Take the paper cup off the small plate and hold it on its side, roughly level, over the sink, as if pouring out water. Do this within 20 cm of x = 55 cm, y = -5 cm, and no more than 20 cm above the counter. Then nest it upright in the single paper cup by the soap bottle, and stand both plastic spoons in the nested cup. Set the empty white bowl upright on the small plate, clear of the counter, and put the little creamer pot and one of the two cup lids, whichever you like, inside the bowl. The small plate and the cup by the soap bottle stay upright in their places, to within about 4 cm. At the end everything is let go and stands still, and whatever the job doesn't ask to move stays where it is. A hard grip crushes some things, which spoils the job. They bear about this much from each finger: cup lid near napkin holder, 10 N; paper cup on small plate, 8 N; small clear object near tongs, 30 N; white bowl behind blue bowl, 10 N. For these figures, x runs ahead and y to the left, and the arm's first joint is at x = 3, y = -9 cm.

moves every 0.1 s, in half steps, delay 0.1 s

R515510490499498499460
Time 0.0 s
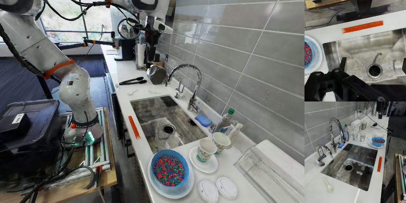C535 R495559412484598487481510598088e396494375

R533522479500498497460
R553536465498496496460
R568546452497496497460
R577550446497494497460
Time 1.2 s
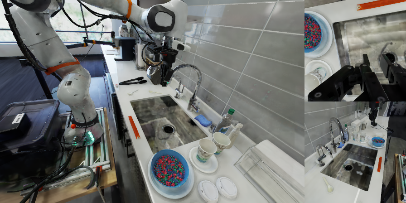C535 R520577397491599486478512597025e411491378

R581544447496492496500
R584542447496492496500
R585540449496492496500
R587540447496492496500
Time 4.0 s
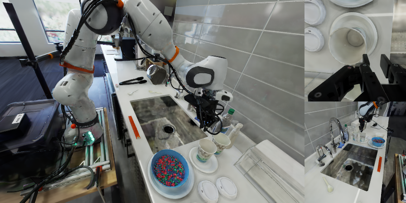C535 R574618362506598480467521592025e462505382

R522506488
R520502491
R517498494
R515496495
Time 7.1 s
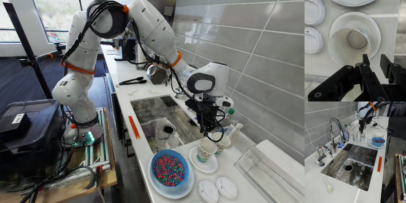C535 R575625359505598480466520592025e465508382

R508550489
R510542490
R508538491
R507536490
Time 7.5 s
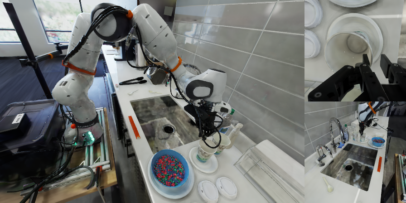C535 R575631358505598480466520592025e468510381

R507536490
R507536490
R505536491
R505534491
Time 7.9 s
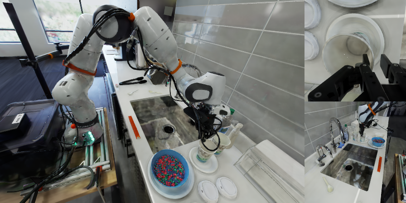C535 R575635357505598480466520592025e469511381

R507528493
R507522493
R507516496
R507514496
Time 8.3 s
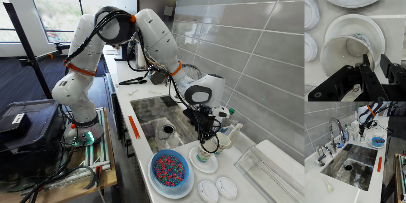C535 R574636357505598480466520592025e470512381

R507514496
R507514496
R504514496
R503510497
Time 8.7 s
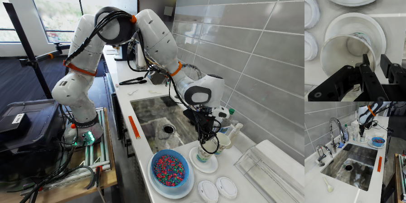C535 R575637357506598480466520592025e471512381

R501506499
hold
hold
hold
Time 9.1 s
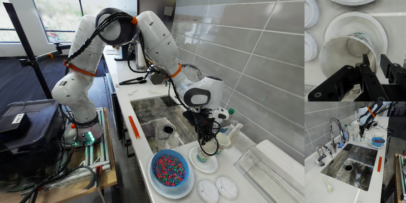C535 R575638356507598480466521592025e471512381

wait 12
R500498500500498500482
R500498500500498500482
R500498500491498497484
R499500499486498495494
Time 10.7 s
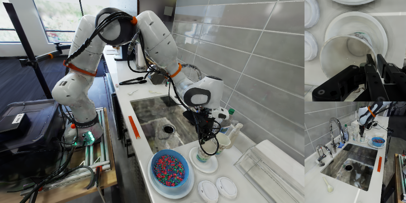C535 R576638356507598480466521592007e471512382

R500500497476500491500
R496502499470500488500
R493502499469502489500
R492502500470502488500
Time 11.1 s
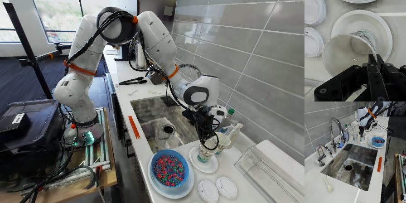C535 R576637356511594469467533588007e470512385

R494502497471502489500
R497500494473500488500
R497498494477500489500
R498496493481500491500
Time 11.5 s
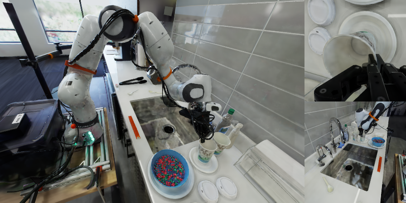C535 R576636356515590458468545584007e470512390

R498488493487500493500
R500478494491500495500
R497462494493500496500
R497446494493500496500
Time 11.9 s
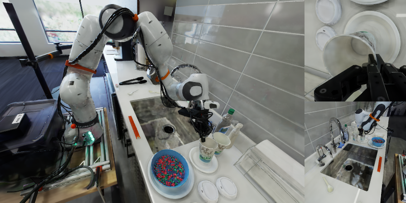C535 R576634356517587453469550581007e469511392

R493452496491502497500
R489466497493502499500
R487484499
R486496497
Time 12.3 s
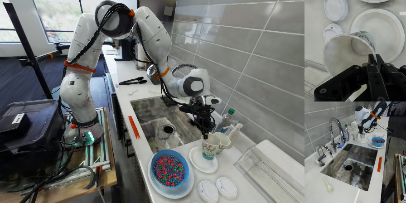C535 R577628356519586452470552580007e466509392

R487502496
R487502496
R490500496
R493498499
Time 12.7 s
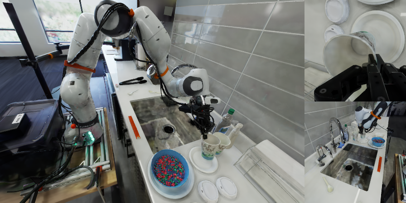C535 R576628356518585450470553579007e466509392

R497496500
hold
hold
hold
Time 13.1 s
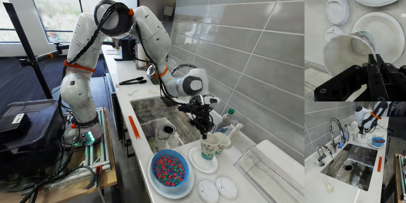C535 R576628356518585450471553579007e465509392

hold
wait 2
R492496509490498496500
R485490519477498492500
R468486533466498487500
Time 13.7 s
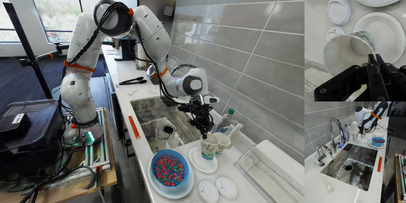C535 R575627355519583448471556578007e465508393

R457484548459498483500
R442486555457496481500
R433488555457494481500
R426492554461494480500
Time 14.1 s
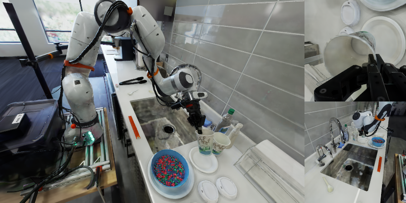C535 R570625362527568431475574563007e461507400

R422496550466494481500
R422498550469494484500
R422500550470494485500
R425500553471494484500
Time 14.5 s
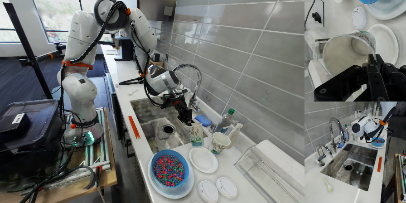C535 R559625370535550421481587546007e455506407

R426500557471494484500
R431502564470492485500
R434504567469492484500
R441508571467492485500
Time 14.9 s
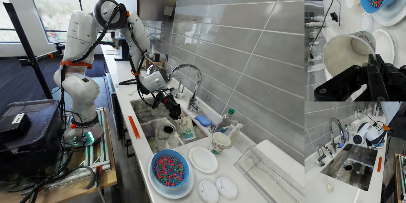C535 R547623379541534415487594531007e451506413

R446512570467492485500
R449516573466494487500
R449520573466496487500
R446522573467498485500
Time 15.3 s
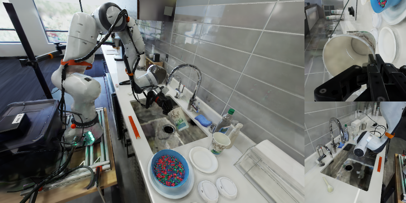C535 R538622391549514414495599513007e447511423

R449524576467500485500
R466524556476502491500
R470526552477502492500
R474526544480504492500
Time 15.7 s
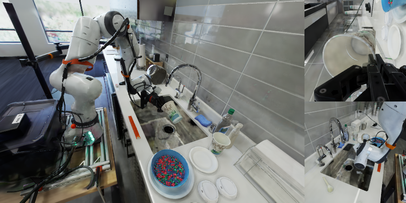C535 R531622400553499415502600500007e445516432

R471524542480504492500
R477526533486506495500
R477528530487506496500
R478526526489506497500
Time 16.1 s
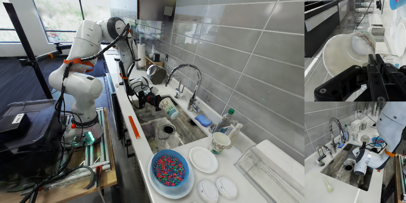C535 R528622406554489417507599492007e443522438

R481526523490506499500
R481526520491506497500
R479528519493508499500
R481528517493508499500
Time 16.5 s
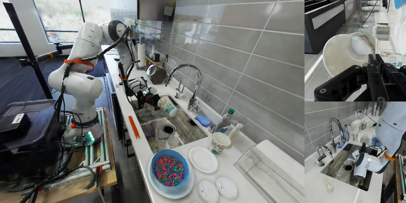C535 R526621409555484418510599487007e442525442

R481528517493508499500
R481528515493508499500
R483528509496508502500
R486528506497508503500
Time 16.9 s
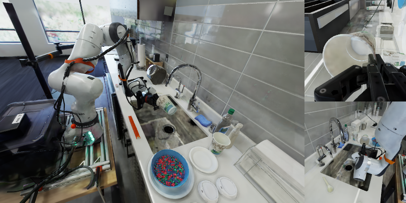C535 R525621412555480419512598484007e441527444

R487528502500508503500
R489526500500508503500
R490526499500508503500
R490526499500508503500
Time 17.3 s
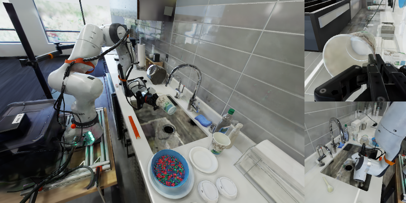C535 R524622412554479419512598483007e441528445

R492524500500508503500
R497520500499506501500
R500512500
R503504497
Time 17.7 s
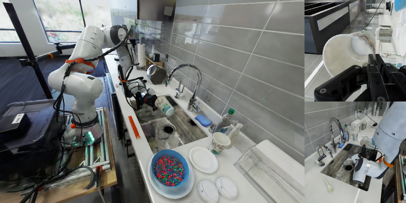C535 R523625412553480417512598483007e441530446

R503500497
R501496499
R500496500
R499496501
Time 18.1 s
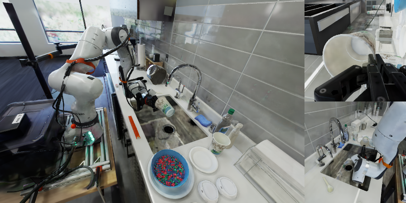C535 R524625412551479417511598482007e442532446

R497496500
R497496500
R499496499
R499496499
R499496499
R499496499
R499496499
hold
R497498497
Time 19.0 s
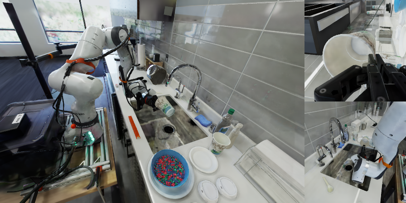C535 R524625412551479417511598483007e442531446

hold
hold
hold
hold
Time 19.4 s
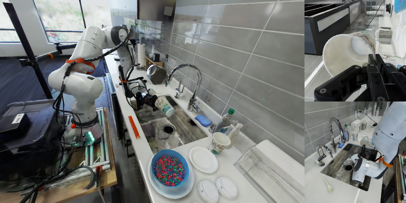C535 R523625412551479417511598482007e442531446

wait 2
R515490487510498507500
R531480474519498512500
R549468455532498519500
R561456439540500525500
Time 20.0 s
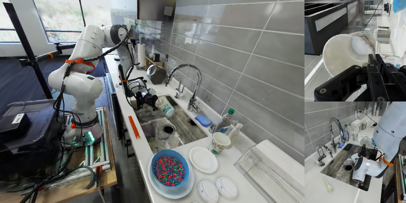C535 R524624411552483416509599486007e442527443

R566450428546500530500
R565448426547500531500
R559448427547498531500
R555450431547498531500
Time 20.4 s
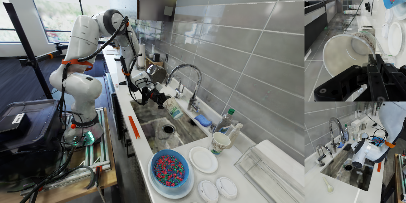C535 R535617402552506415497600505007e444512427

R552454437549496530500
R552456439547496529500
R554454441546494527500
R555454439544494529500
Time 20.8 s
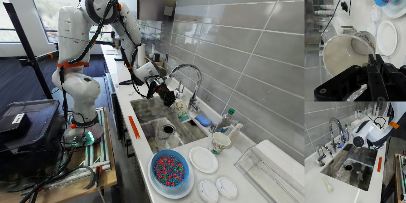C535 R543610392548532419483595528007e442500406

R557454441543494527500
R557454441543496527500
R558458445544498526500
R565456449544498526500
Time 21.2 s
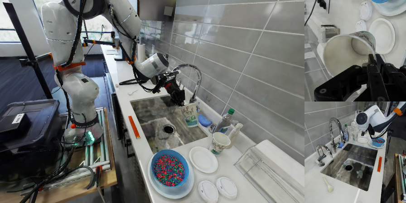C535 R551603383543556429470583547007e437494390

R577458454540498525500
R585460457539500523500
R597466462536500520500
R605472468532500519500
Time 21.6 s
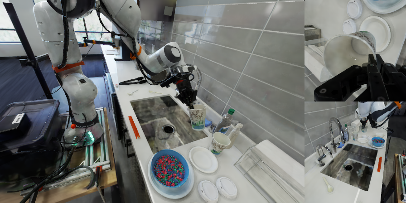C535 R559596375533578447460563567007e436493383

R618480472526502516500
R627488475522502515500
R635496480516504512500
R638502483513504512500
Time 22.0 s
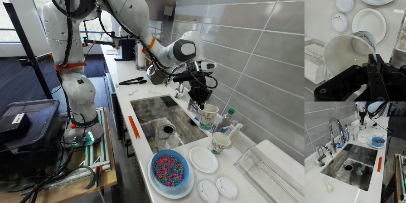C535 R569592371525588460456547576007e441495385

R640508484510504513500
R634510487510504515500
R606510491506504511500
R596522492504504510500
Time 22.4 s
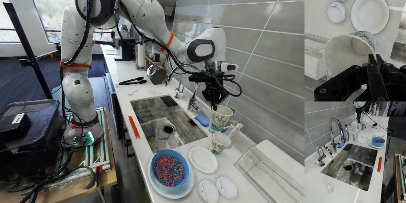C535 R585591369519593470455536582007e455502392

R586532494503504508500
R579536495504502510500
R564542494502502507500
R549544495
